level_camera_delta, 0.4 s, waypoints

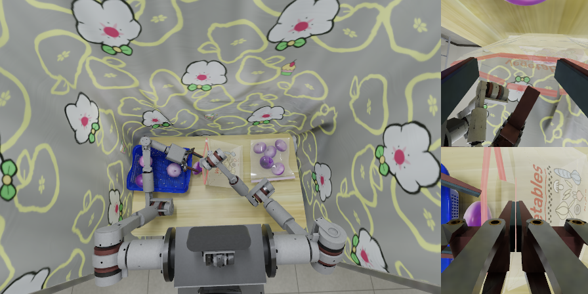R -50 1170 361, 1 94 35, 100 0 -2, 1. L -111 1208 350, 87 41 -29, 26 11 96, 78. Camera 1347, 0 94 35, 100 0 0

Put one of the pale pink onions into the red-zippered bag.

R502501501500500499499 L499499502500500500469
